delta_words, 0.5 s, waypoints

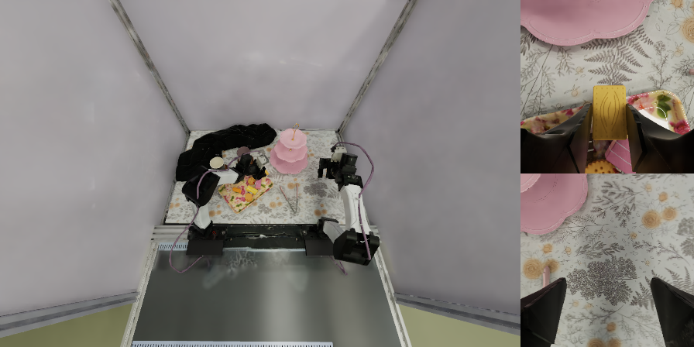R 343 771 453, -1 65 76, 100 0 1, 86. L 7 898 518, 78 51 38, 46 -4 -89, 33. Camera 961, -1 87 49, 100 2 0

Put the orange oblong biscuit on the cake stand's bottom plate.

R right 2 up 2 away 1 tipaway 0 open 1 L right 36 up 12 away 51 tipaway 4 ccw 10 tipright 3 close 7
